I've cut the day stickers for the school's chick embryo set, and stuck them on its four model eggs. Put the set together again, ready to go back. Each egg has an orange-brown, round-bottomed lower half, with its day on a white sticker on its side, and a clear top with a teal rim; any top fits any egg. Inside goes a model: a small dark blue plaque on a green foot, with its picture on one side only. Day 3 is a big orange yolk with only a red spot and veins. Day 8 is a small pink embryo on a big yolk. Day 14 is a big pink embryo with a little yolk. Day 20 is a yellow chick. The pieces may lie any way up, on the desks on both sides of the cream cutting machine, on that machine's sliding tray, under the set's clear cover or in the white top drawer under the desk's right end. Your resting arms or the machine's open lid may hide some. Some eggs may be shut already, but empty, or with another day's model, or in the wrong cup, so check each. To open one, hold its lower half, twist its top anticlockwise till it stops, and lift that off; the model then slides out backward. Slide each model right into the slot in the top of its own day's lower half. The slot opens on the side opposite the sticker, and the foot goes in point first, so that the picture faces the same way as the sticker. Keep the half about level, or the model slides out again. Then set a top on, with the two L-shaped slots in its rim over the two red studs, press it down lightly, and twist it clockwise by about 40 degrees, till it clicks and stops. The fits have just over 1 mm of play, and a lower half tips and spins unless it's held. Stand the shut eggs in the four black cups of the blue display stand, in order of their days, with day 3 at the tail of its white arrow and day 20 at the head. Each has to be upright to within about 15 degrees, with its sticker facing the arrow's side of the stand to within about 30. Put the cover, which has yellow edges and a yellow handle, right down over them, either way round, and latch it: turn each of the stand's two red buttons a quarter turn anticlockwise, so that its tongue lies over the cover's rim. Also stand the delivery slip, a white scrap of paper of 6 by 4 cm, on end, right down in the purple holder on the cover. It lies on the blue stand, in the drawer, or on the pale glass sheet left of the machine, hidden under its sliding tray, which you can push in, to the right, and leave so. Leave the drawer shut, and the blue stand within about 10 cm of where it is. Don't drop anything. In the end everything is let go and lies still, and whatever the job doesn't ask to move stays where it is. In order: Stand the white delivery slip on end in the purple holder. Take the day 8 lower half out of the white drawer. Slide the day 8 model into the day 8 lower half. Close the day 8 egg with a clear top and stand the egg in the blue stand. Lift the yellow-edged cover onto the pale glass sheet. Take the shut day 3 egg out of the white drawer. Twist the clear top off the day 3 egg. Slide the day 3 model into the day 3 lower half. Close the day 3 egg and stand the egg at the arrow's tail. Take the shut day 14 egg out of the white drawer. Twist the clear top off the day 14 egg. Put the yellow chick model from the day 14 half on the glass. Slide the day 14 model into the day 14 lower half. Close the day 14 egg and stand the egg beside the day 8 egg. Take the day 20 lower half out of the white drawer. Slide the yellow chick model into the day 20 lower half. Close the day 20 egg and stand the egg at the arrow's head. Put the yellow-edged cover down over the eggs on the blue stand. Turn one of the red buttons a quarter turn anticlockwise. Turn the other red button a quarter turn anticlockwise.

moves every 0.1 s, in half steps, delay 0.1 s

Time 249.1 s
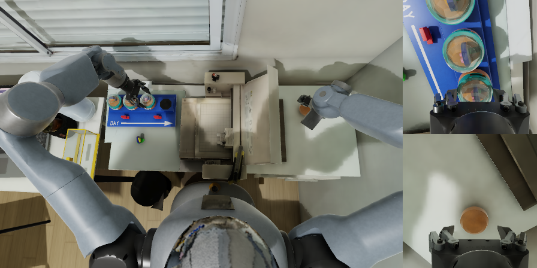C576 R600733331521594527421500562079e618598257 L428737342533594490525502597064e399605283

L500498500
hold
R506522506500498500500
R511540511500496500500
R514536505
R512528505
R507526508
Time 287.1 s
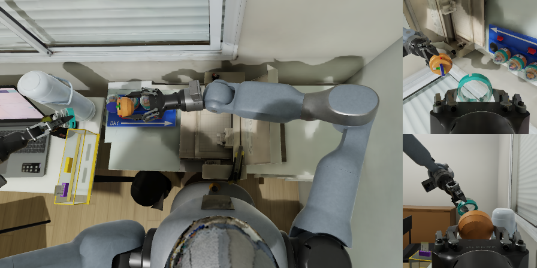C576 R427667312401498489489501599064e583637295 L390665304566547558436576511064e386571209

R494516498480488501490 L555498511493502480490
R496516498480488499490e475508509 L553506511491502479490
R494516494476484499490e469508510 L563508514490502473490
R494518496482488499490 L556510509491502477490e477524513
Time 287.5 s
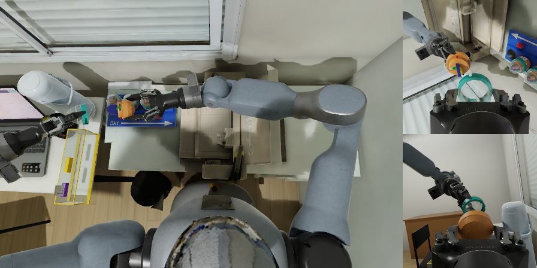C576 R427670311402496479478517596064e579641296 L402665306574539555449586507064e383574210

R496518500484490499490 L548512507495502486490
R498516496482488497490 L545510511497502488490
R496512498484488497490 L546510509497502490490
R496508498488490499490e474498506 L534508506496500492490
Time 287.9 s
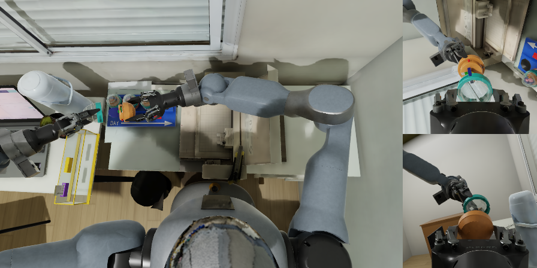C576 R426673310404495471471530591064e575643297 L411668308578534552458591504064e380578212

R496504498492496502490e480492507 L528506504
R496504498 L526506504e505494518
L522504503e507490520
R498500496 L518504501
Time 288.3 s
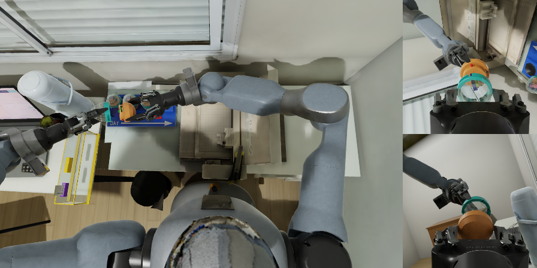C576 R426674310405493469469534589064e572643298 L417670309579532552461592503064e379578215

L514502503
L514502503
L514502503
R498500498500498500490e492488504 L514502503
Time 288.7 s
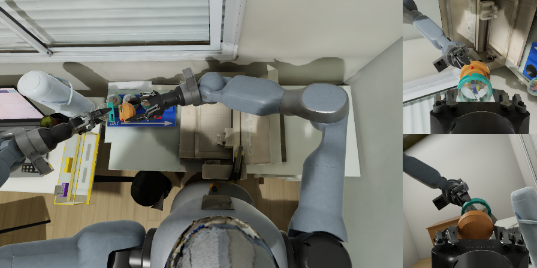C576 R426674310405493469469534589064e572643298 L418671310579532552461592502064e380577216

Re492488504 L510500503e505494512
L506498500e505494510
L504498500
L502496500
